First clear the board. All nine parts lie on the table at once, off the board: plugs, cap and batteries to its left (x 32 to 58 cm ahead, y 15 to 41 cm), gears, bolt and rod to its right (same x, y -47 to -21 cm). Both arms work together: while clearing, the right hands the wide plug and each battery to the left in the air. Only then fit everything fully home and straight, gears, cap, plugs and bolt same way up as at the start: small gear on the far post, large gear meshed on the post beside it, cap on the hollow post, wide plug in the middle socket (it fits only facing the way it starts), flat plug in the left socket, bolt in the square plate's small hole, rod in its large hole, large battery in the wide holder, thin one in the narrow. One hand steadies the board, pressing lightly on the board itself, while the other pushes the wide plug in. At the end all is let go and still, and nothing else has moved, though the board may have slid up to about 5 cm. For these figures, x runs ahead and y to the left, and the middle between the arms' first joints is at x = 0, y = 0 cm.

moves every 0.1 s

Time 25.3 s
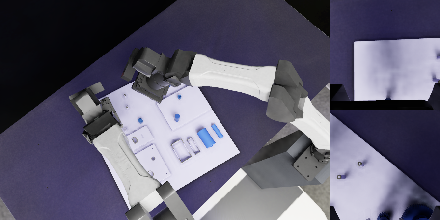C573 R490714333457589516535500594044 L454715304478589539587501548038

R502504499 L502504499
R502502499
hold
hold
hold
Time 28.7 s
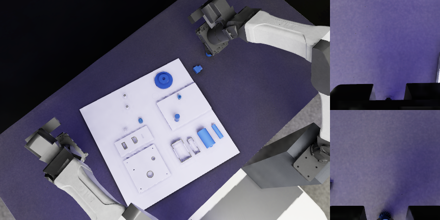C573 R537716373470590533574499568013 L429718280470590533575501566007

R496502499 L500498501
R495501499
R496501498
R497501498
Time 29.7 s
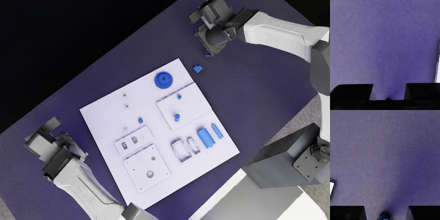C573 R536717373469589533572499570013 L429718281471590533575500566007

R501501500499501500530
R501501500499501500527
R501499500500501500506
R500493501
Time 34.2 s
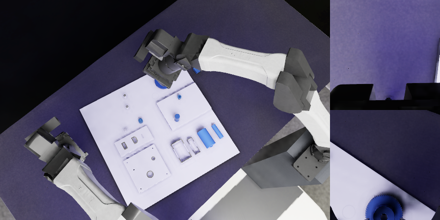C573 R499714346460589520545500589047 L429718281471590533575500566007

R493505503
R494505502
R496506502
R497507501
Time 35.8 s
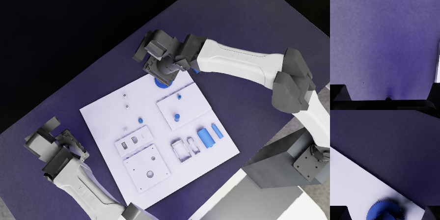C573 R497715347458588521545500589030 L429718281471590533575500566036

R501500499500500500471 L501488500
R501478499 L501482500
R501455499 L503479498
R501449500 L520474504498502498506
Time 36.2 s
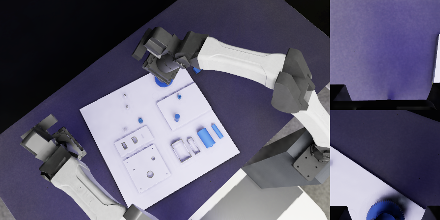C573 R496709347457588521545500589030 L428714282470589534575501566037

R501453500 L536470510497505497506
R527476507498510497490 L560475522495509496500
R551493514496520494490 L576481532495512496500
R573497527496531495490 L585492535494513495500
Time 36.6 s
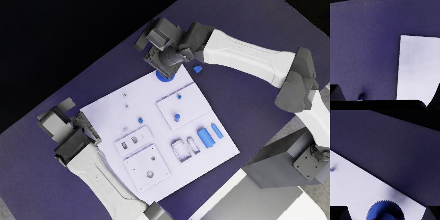C573 R498704348458588522549501587030 L439706290472589535581502559042

R580486542500540499490 L588502530492512493500
R575474552505536504490 L584507525490510492500
R568469554508530507490 L580508521490509493500
R565472550507518507490 L566506515491505495500
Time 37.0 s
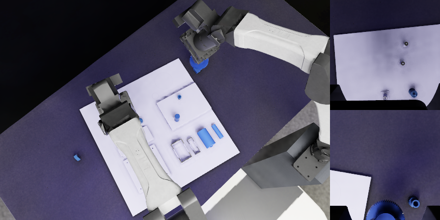C573 R529705362475591532579500561030 L470705305484592535591500542042

R566478546506509506490 L552504512494501496500
R565486543505502504490 L528503504495498498500
R565491540505498503490 L510505496496496498500
R542507527504495503490 L499506491495495499500
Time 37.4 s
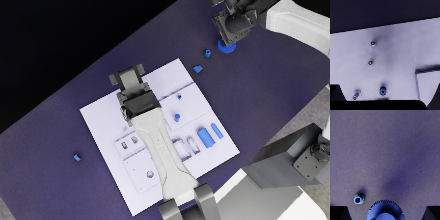C573 R553705377479591537585499552030 L481705310486593534592500539042

R520522515504494504490 L498507490495496499500
R501523506504493504490 L498507491496497498500
R491520501504493504490 L499507492496498498500
R489512505505495504490 L499507493496498498500
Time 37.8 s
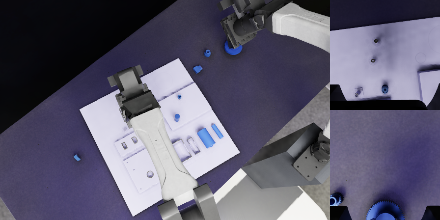C573 R558714379477590537584499554030 L481705308485593532591500541042

R491510505504496503490 L500506495497499499500
R493509502502497502490 L501506497
R495507500501497501490 L501505499
R496505498 L501504499
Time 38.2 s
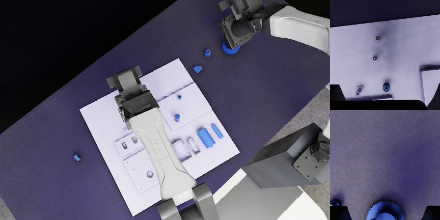C573 R556716380475588539584499554030 L480706308485594531591500542042

R497503497 L501503499
R498503496 L501502499
R498502496
R498502496
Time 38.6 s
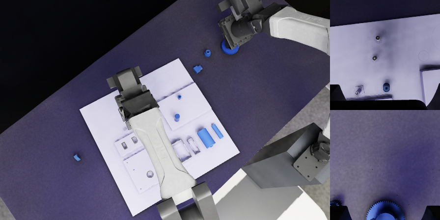C573 R556716380475588540584499555030 L480706308486594530591500542042

R499501496
R499501497
R500501497
R500501497
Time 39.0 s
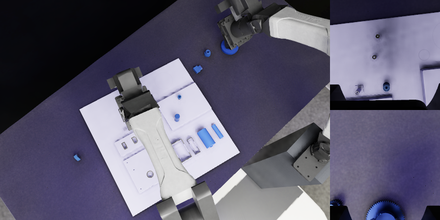C573 R556716380474588539583499556030 L481706307486594530591500542042

R500501497
R500501497
R500501497
R500501497
R500501497
R500501497
R500501497
R500501497
R500501497
R500501497
R500501497
R500501497499500500530
R500501497499500500530
R500501497499500500529
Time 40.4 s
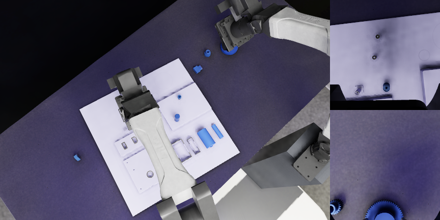C573 R556717380474588539582499557056 L481706307486594530591500542042

R500501498499500500509
R501491500
R502482502
R502474503
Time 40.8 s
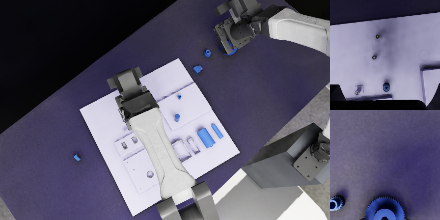C573 R556718378474590536582500557059 L481706307486594530591500542042

R501466505
R498457508503501502500
R498452509504501502500
R494451504504493500500
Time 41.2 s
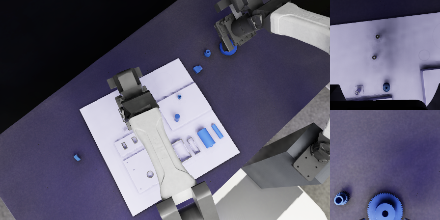C573 R556712378475590535582500558059 L481706307486594530591500542042

R489453499504485498500
R484465492503473494500
R481477487501464491500
R480488484500459488486
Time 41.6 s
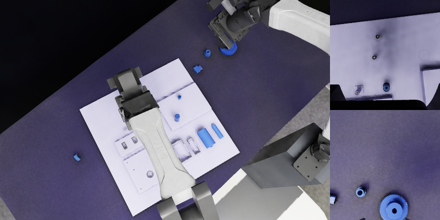C573 R551703376471591531568497573059 L481706307486594530591500542042

R481498484499457486486
R483505483498456485495
R485506483497455484506
R485503484498455485500 L498509504
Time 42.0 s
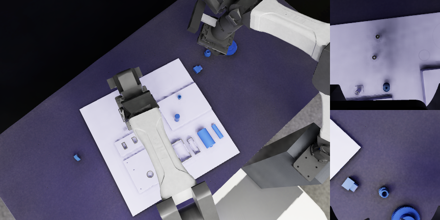C573 R542705369474595514524492597046 L480706307486594530591500542042

R484501485499455486500 L496519507
R484500485499455486500 L495525508
R484501485499454486500 L495532508
R485502486499454485500 L497533505
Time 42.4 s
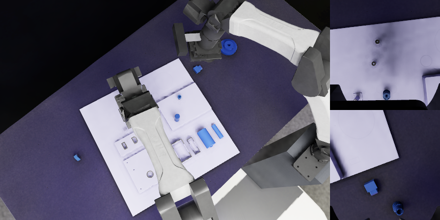C573 R534707363482598502478494597046 L479710310485594532591500542042

R486502486498454485500 L498530504
R484502485499466488500 L498522503
R483502485500478491500 L498517503
R492500490501489494500 L498514502
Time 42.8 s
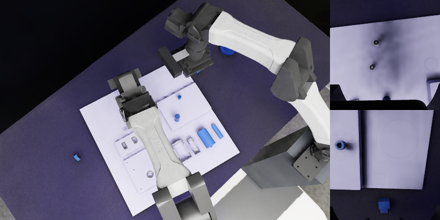C573 R526709356492600494446501584046 L479714311485594532591500542042

R499497499502495496500 L499513500
R505496506502498497500 L500514499
R505495511503500498500 L500514498
R504496512504500499500 L500514498497500498500
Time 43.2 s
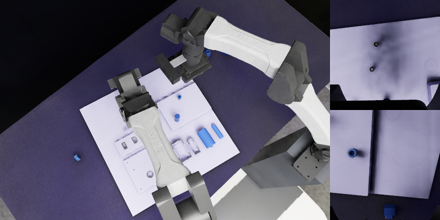C573 R525709354495600493443503582046 L479715311485594532591500542042

R504496512504501500500 L500512498
R503497511503501500500 L500507498
R502497508
R499498505 L499496500
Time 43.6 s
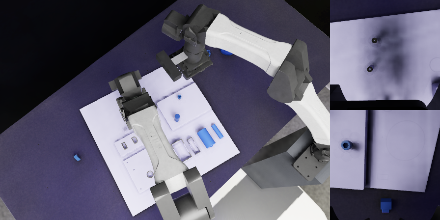C573 R526708356495600495443501582046 L479718310486595529591500542042

R498499501 L499496500
R497499499 L499496500
R498500499 L499496500
R498500499 L499496500
R498500499 L498496500
R498500499 L499496500
L500497501
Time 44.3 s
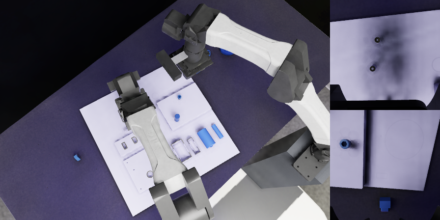C573 R526708357495600496443501582046 L478718310486595529590500543042

L501497502
L502497503
L502497502
L502498502
